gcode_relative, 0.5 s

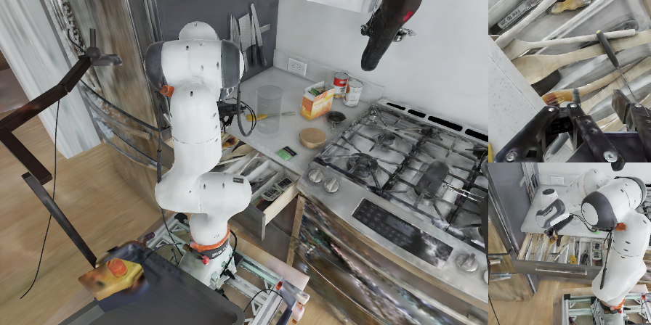R 433 294 35, 5 0 -100, -73 69 -4, 41. Camera -374 -389 845, 60 41 -69, 56 -83 0

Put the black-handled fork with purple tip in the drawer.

G91 G1 X57.8 Y22.9 Z-20.9 A0.3 B0.6 C-20.8 S41.4
